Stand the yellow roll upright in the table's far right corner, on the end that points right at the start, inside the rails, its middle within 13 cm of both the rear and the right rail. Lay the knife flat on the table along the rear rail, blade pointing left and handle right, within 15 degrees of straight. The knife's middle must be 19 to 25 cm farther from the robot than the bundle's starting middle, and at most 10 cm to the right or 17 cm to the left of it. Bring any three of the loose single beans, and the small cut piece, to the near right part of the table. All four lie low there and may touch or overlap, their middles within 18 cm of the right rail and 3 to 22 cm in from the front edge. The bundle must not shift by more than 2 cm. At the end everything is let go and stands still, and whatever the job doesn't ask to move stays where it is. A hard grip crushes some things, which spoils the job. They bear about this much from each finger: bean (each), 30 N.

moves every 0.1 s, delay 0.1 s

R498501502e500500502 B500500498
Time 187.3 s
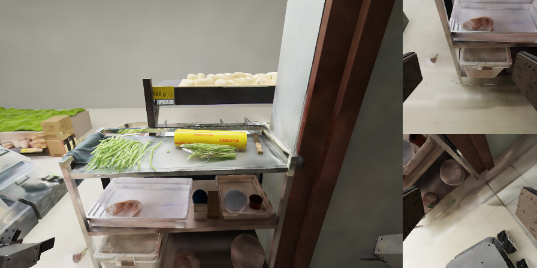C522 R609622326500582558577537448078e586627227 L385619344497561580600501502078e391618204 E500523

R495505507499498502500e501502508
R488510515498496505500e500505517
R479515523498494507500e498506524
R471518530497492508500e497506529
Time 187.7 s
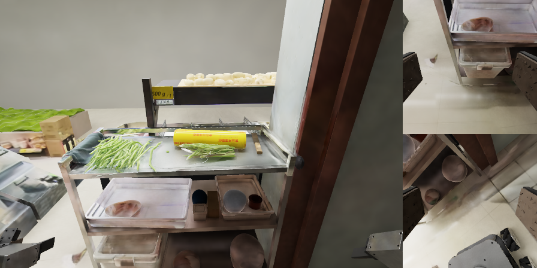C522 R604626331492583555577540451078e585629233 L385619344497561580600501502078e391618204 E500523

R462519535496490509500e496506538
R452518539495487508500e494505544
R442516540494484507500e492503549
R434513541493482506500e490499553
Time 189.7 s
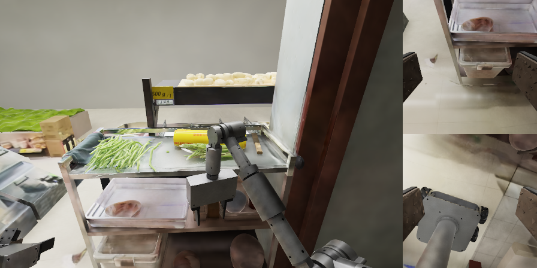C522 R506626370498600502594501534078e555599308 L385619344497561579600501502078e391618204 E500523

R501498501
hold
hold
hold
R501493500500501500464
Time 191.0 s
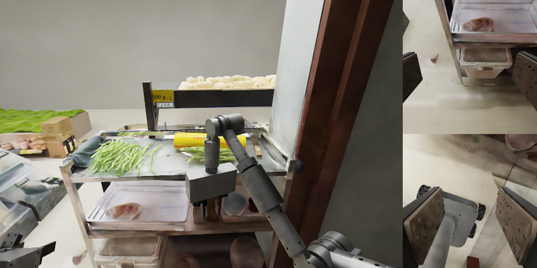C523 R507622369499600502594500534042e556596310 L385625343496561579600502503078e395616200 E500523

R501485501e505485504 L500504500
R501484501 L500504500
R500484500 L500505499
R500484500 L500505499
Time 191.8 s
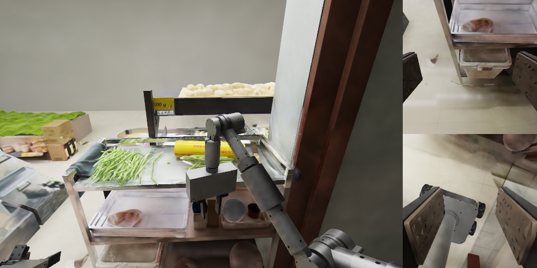C523 R510620366499600502594500534042e559595308 L389635340497561579600502502078e400612192 E500523

R500485500 L500505499
R500485500 L500505499
R500485500 L500506500
R500485500 L500506500
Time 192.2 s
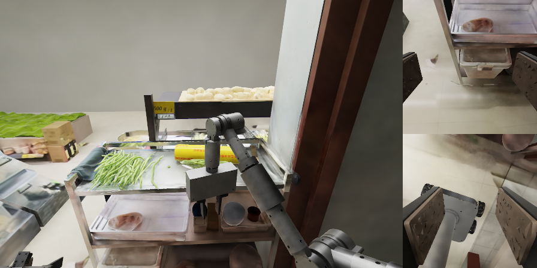C522 R511622373499600502594500534042e560596315 L390642346496561579600502503078e404612196 E500523

R500485500 L500505500
R500485500 L500505499
R500485500 L500506499
R500485500 L500506500
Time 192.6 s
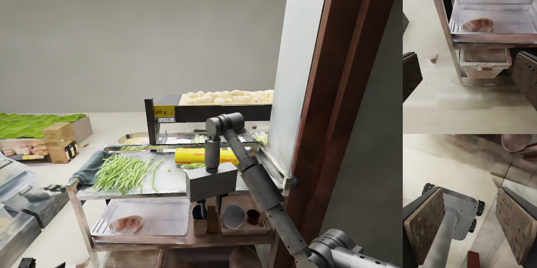C522 R509618374499600502594500535042e558592316 L387645346496561579600502504078e403607196 E500523

R500485500 L500505500
R500484500 L500506500
R500485500 L500506499
R500486500 L500505499
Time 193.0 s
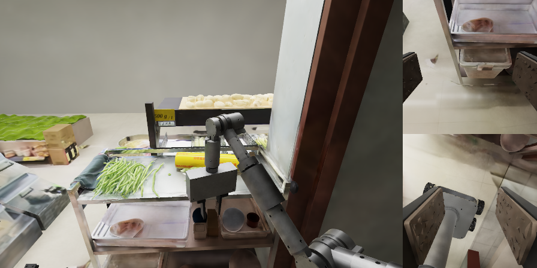C523 R506620368499600502594500534042e555595310 L384653342497561579600502502078e398609191 E500523

R500485500 L500506500
R500485500 L500506500
R500485500 L500505500
R500485500 L500505500
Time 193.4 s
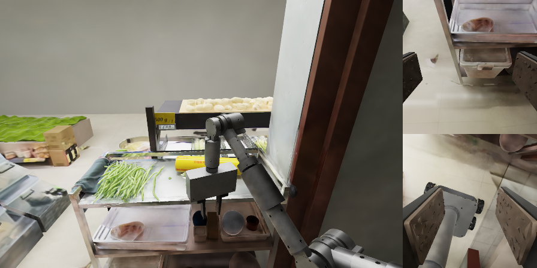C523 R505620370499600502594500534042e555594312 L384658344496561579600502503078e400609193 E500523

R500484500 L500505500
R500485500 L500506500
R500486500 L500505500
R500485500 L500506500
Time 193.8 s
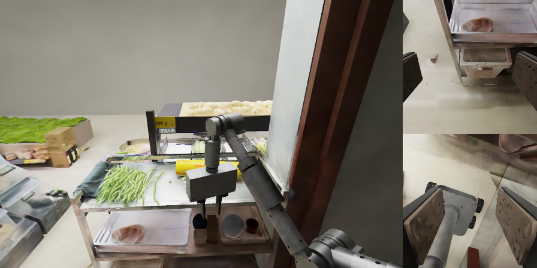C522 R508620372499600502594500533042e556594314 L386663347497561579600502502078e400609196 E500523

R500485500 L500506499
R500485500 L500505499
R500485500 L500505500
R500484500 L500505500
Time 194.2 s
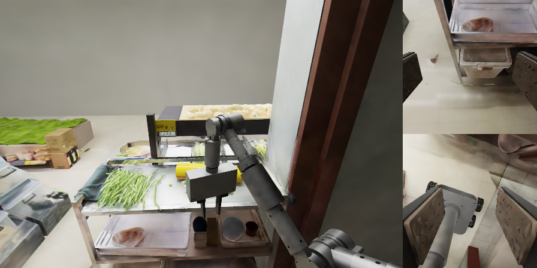C523 R507621367499600502594500534042e556596309 L385671341497561579600502503078e401611191 E500523

R500485500e504486503 L500506500
R500492500 L500506500
R501497500 L500506499
L500506499
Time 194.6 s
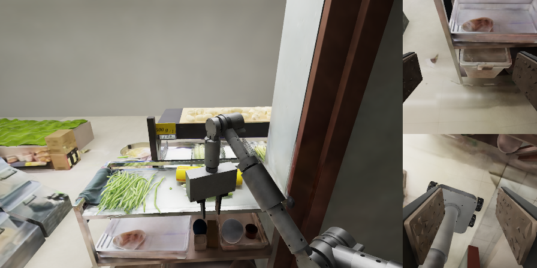C522 R506620371499600502594500535042e556595314 L385674343496561579600502504078e402611194 E500523

L500506500
L500504500
hold
hold
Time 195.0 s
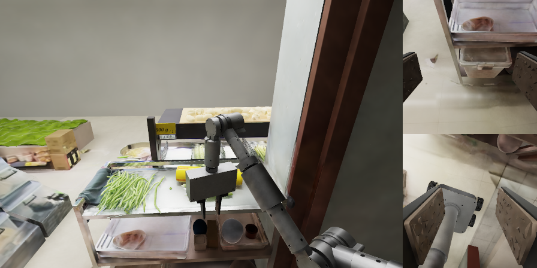C522 R506620370499600502594500535042e556595314 L385675343496561579600502504078e402612194 E500523

B504503501
B508505501
B512508502
B515510502
B516510502
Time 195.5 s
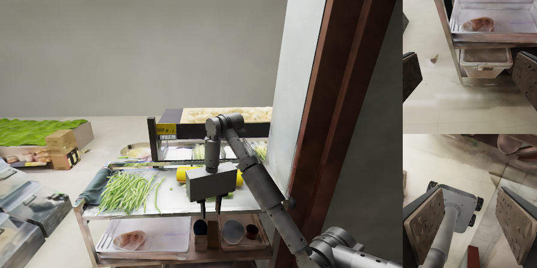C522 R507618371499600502594500534042e557593314 L385674344496561579600502503078e402609195 E500523

B516511502
B516511502
B516511502
B516511502
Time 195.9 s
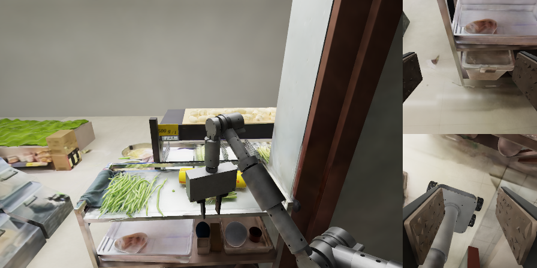C522 R507621372499600502593500536042e558595315 L386676343495561579600502504078e404612194 E500523

B516510502
B516510502
B516510502
B516510503
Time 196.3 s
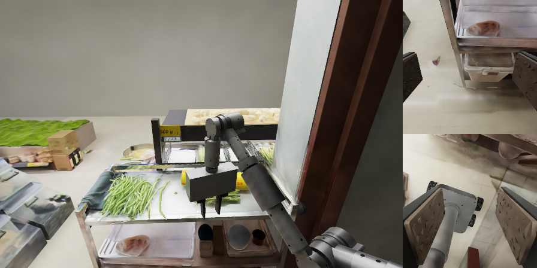C523 R506621371499600502594500535042e556595314 L384676344496561579600502503078e401612195 E500523

B516511503
B516511503
B516511502
B516511502
